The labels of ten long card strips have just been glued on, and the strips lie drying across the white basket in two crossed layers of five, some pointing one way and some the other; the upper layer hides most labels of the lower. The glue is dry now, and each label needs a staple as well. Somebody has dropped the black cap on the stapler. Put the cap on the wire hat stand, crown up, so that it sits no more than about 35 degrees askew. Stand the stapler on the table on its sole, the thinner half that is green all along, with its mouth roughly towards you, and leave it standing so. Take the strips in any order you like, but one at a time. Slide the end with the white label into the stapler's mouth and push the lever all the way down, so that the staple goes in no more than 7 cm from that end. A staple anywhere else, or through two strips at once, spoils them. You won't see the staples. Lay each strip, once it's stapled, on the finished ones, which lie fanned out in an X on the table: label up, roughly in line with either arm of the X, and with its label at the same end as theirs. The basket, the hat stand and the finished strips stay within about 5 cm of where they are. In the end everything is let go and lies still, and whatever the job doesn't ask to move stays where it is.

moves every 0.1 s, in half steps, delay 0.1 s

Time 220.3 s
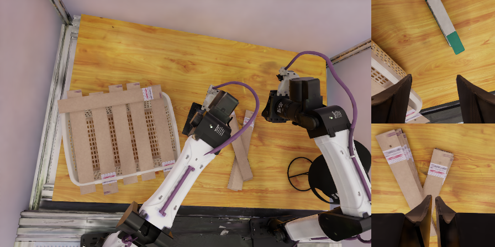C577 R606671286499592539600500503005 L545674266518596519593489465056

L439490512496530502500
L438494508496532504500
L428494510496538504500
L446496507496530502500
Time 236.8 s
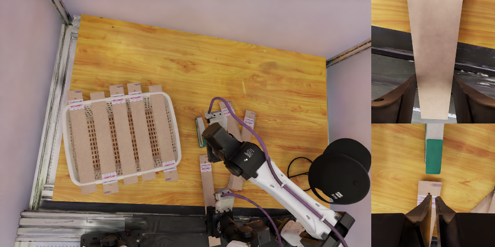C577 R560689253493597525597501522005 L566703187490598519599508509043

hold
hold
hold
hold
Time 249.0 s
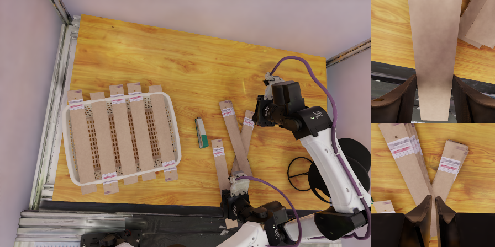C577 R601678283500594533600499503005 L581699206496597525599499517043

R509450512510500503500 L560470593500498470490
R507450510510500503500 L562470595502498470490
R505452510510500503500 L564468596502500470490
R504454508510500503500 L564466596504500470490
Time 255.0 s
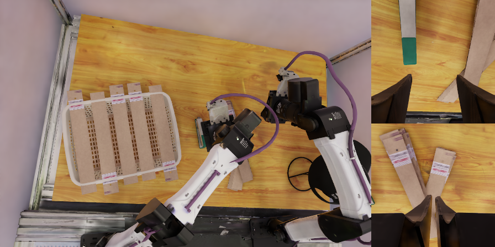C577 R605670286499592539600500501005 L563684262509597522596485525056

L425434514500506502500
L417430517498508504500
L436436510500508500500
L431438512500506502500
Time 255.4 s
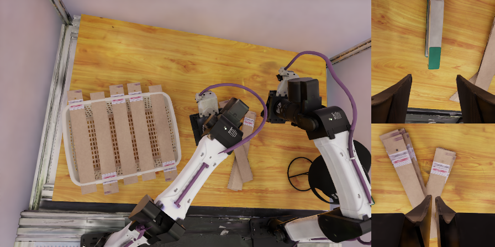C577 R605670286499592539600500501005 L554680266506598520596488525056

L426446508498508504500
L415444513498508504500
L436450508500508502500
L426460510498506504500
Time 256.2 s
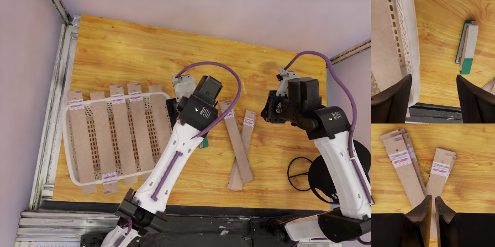C577 R605670286499592539600500501005 L532671275502598520597493523056

L440502504492508506500
L442502503492508506500
L448504505492508506500
L452504505492504506500
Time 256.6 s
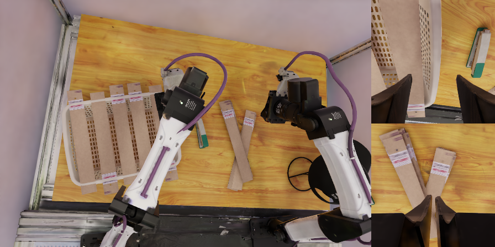C577 R605670286499592539600500501005 L524671277500598518598496522056

L462504502494504504500
L470504500494504504500
L474502498494504504500
L474502498494504504500
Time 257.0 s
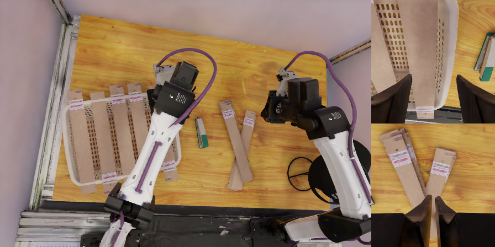C577 R605670286499592539600500501005 L520672279499599517598498521056

L472504500496504504500
L472504500496502504500
L476502497
L482502497
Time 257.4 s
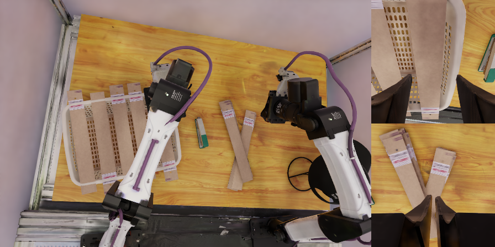C577 R605670286499592539600500501005 L517672279498599516598499520056

L486502495
L490502495
L490502495
L490502495
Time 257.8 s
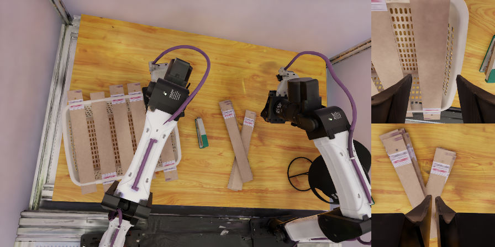C577 R605670286499592539600500501005 L516672280498599516598499520056

L490502495
L490502495
L492502494
L496502494
L498502494
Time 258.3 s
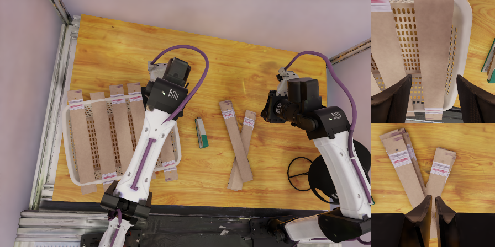C577 R605670286499592539600500501005 L515672280497599516598500520056

L500502494
L500502496
hold
L502494500
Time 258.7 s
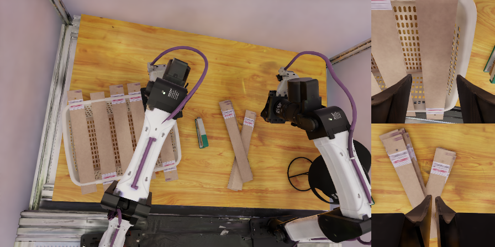C577 R605670286499592539600500501005 L515673279496599514598501520056

L502494502
L502494502
L502494502
L502494502
L502494502
L502494502
L502494502
L502494502
L502494502
L502494502
L502494502
L500510504
L500524506500500500500
L500528506
L500530508
L500530508
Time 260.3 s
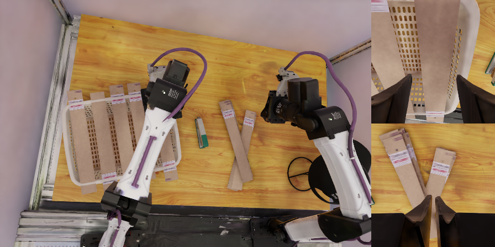C577 R605670286500592539600500501005 L515676279496599513598501520056

L500528506
L500518508
L500510506
L498508502
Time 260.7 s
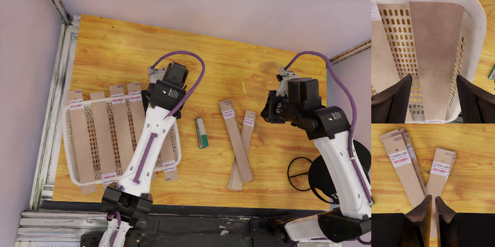C577 R605670286500592539600500501005 L515681279496599512598502520056

L498512498
L498512498
L498510502
L498506502
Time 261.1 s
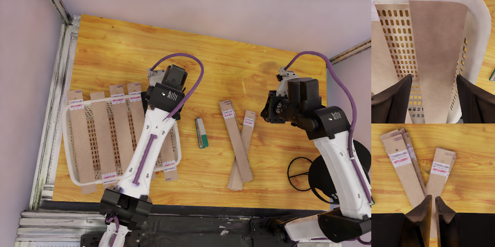C577 R605670286500592539600500501005 L515682278496599512598502520056

hold
hold
hold
hold
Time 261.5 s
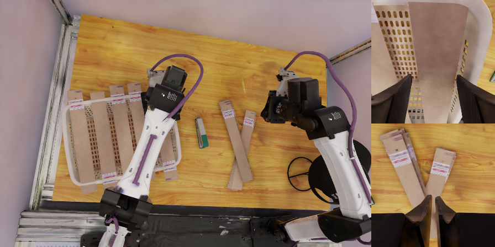C577 R605670286500592539600500501005 L515683278496599513598502520056

hold
hold
hold
hold
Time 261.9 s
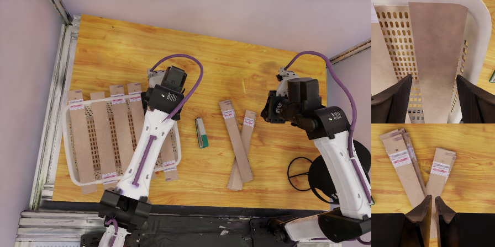C577 R605670286500592539600500501005 L515683278496599514598501520056

hold
hold
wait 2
L500500498498502500460
L500500498498502500460
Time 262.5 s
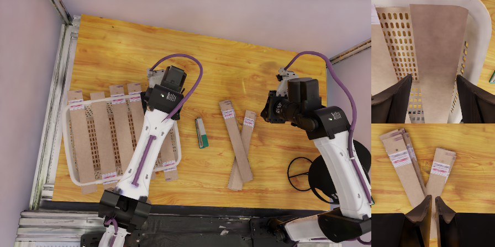C577 R605670286500592539600500501005 L514683279496599514598501520046

L500500498498502500460
L500500498498500500460
L502500498498500500460
L502500498498500500460
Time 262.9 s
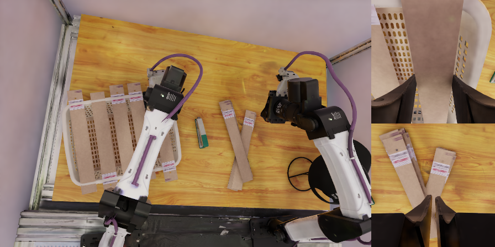C577 R605670286500592539600500501005 L514683279496599514598501519043

L502474500
L502450502
L512440491500512500490
L518460473496524502490
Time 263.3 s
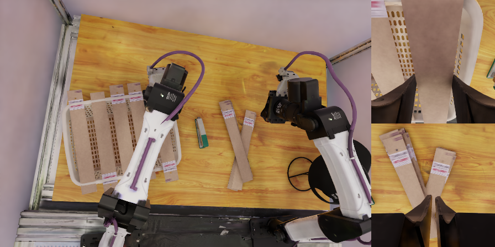C577 R605670286500592539600500501005 L515673280498598520598498519043

L527496448488540507490
L537502440488550507490
L548498437494558504490
L552488439498560502490
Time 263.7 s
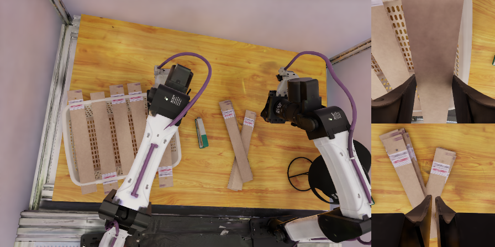C577 R605670286500592539600500501005 L517673273497599514600503500043

L551482445502560500490
L549484453506560498490
L549492455504560498490
L549496455504562498490
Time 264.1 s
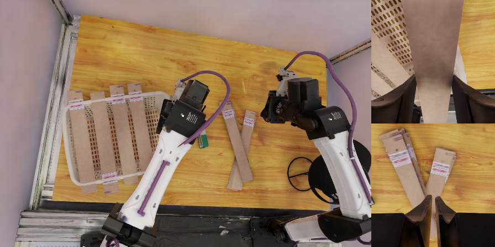C577 R605670286500592539600500501005 L522670265500599514597503476043

L552496457504562498490
L551498455504562498490
L551498455504562498490
L551498453504562498490
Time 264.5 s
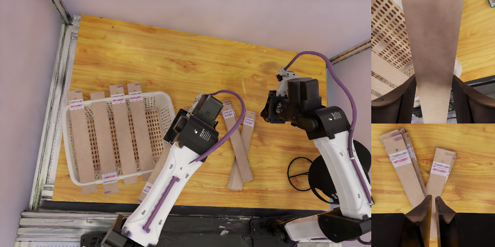C577 R605670286500592539600500501005 L529668257504599513584503446043

L551498453504560498490
L551498453502560498490
L551500453502560498490
L549500453502560498490
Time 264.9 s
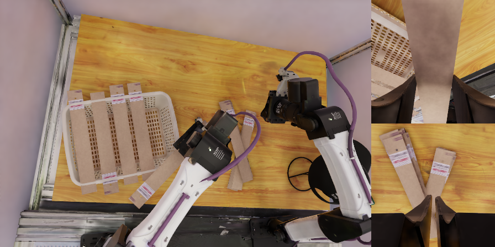C577 R605670286500592539600500501005 L534667250507599512568504427043

L547502449500562500490
L549502449500562500490
L549502447500562498490
L547504443498560500490
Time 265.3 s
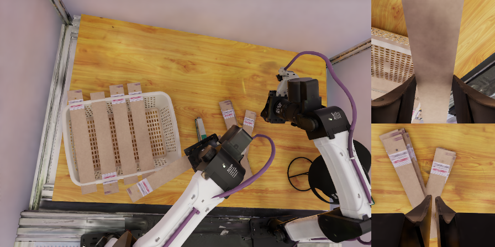C577 R605670286500592539600500501005 L540666243510599510545505411043

L545504443498560500490
L545502443498560500490
L543504441496560502490
L540504438494560502490
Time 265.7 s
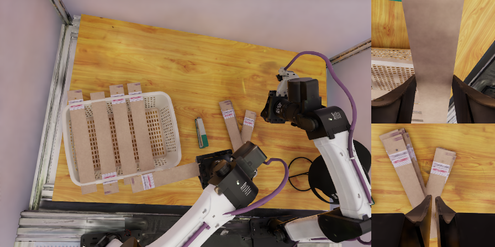C577 R605670286500592539600500501005 L546665237512599508518505402043

L538506438494560504490
L538506438494562502490
L538508438494562502490
L540508440494562502490
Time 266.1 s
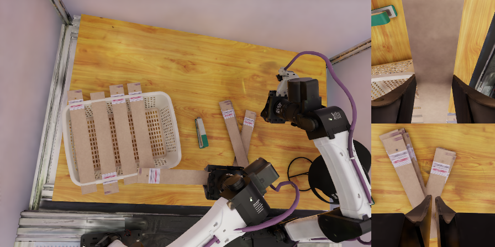C577 R605670286500592539600500501005 L552665229512599503490505401043

L540512440494560502490
L540514440494560504490
L540518440492560504490
L540522440492560504490
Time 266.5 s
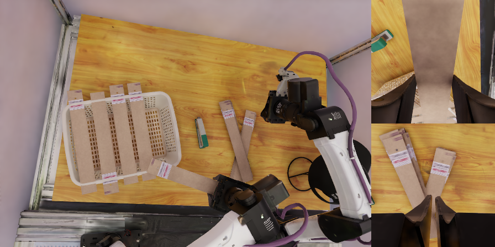C577 R605670286500592539600500501005 L557665220511599499459504409043

L543530441490562505490
L543538441490562505490
R479508485498496500500 L541550441488562505490
R458518470496494500500 L541558441488562507490
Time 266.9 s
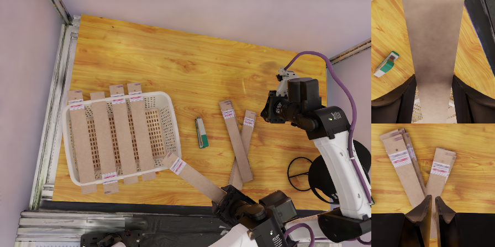C577 R605670286500592539600500501005 L562666213511599495435503424043

R439526456494492500500 L533568444488556507490
R425522446496490502500 L529578448488550507490
R423512448500492504500 L525582452488544507490
R450494467 L524566465490532505490
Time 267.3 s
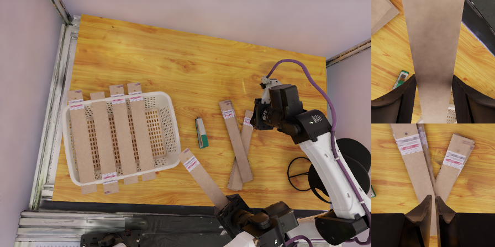C577 R595679277498595531600499509005 L564671207507599490419500442043

R452490471506500504500 L524566465490532503490
R448494467504500504500 L522572463490534503490
R435504456502498502500 L519582455488538503490
R446502461 L518570459488530503490
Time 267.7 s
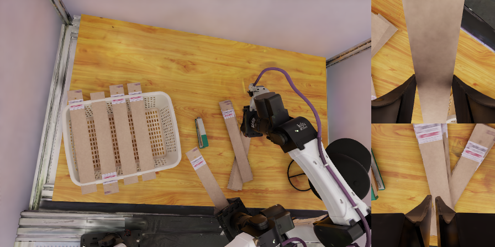C577 R588680273497595531599500511005 L566676205506599488412500452043

R443502459502496502500 L518570459490530501490
R446504461502498502500 L517574457490532501490
R439508456500498502500 L513586451490536503490
R450504463 L511570457490530503490
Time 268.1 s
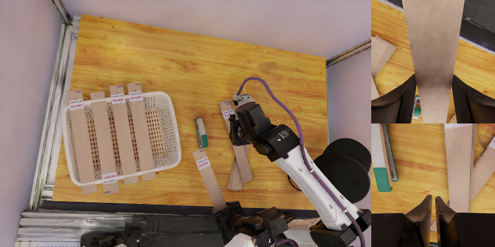C577 R578684266496596528599500516005 L567683201505599486406499465043

R448506463500498502500 L512568463490526501490
R456512467498500502500 L510568471490520501490
R458514466498500500500 L506574472490518503490
R460518466496498500500 L504568472490516505490
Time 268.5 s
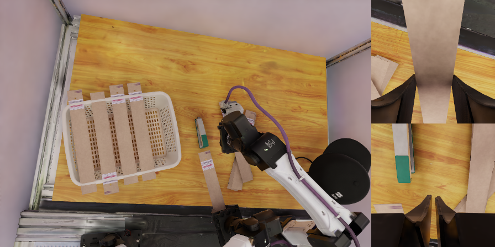C577 R570685260493596527598501519005 L568689198505599484403501475043

R466518472 L506562472490514505490
R475520477 L503562476490512507490
R481522481496502496500 L499562478492510506490
R485522483496502496500 L497560478492508506490
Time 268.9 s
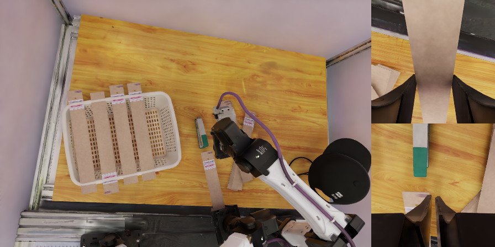C577 R564685256492596527598502522005 L569693198505598483402502480043

R485520485 L495558480492506508490
R487518485496500496500 L497556482492504508490
R487518487 L495556482492504508490
R487516487 L493556482490504509490
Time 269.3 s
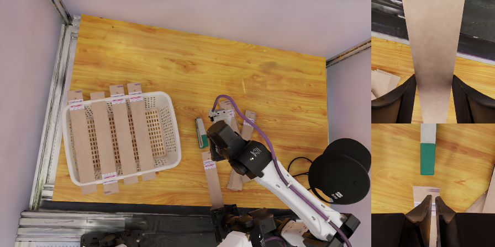C577 R562687254492596525597502522005 L569695198506598483402502481043

R491514490 L491550481490504509490
R494510494 L493546482492502508490
R498508498 L491542481492502508490
R500510498 L491542481492502508490
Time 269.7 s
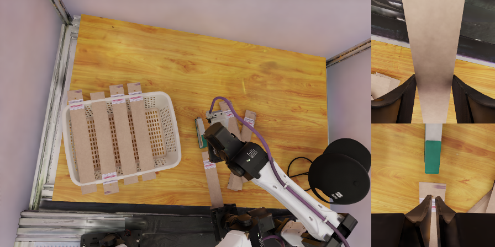C577 R561688253492597525597502523005 L570697198506598483402503482043

R500508498 L489540481493502510490
R500508498 L489538481491502511490
R500508498 L491534483492502508490
R500506498 L493522484494502506490
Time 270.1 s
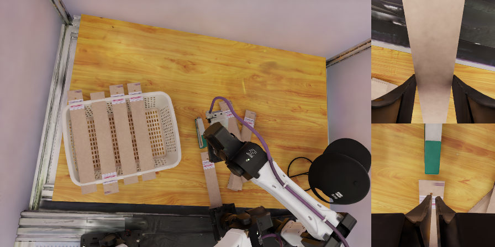C577 R561689253493597524598502522005 L569701197503598481402499482043

L497508490
L504498494
L502496500
L502496502
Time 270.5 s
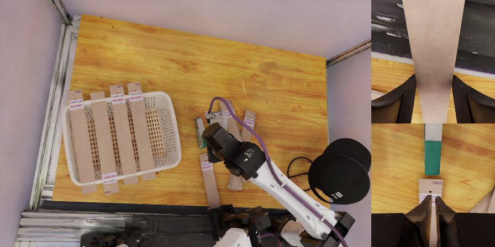C577 R560689253493597524598501522005 L569703195502598479401498483043

L502496502
L500496502
L500496502
L500498502
L502498502
hold
hold
hold
L502496502
L500498502
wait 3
R495500516 L499498514
R490500535 L498498526
R490498535 L499498524
R488496539 L498500526
R496492538 L497502524
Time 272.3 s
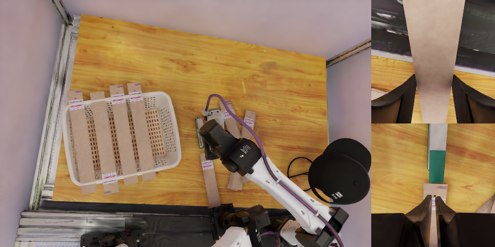C577 R558690255494597524598501522005 L569702197502598479401499484043

R494490540 L495506522
R496492534 L495506518
R500494526 L495508516
R499494522 L497508514
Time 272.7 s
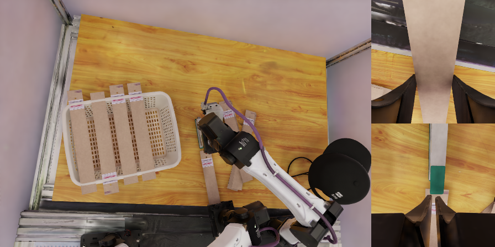C577 R557690260493596525598501521005 L569702199503598479401500484043

R497492524 L497508516
R496492526 L497510516
R498494526 L497510518
R499494522 L497508516
